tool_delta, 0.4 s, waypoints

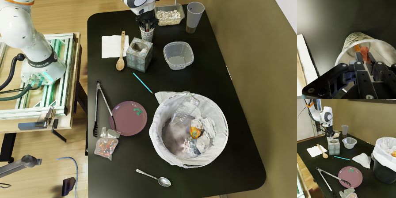R -12 912 919, 0 100 0, 99 0 -14, 14. Camera 994, 0 89 45, 100 0 0

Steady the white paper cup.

R500500496500500500515
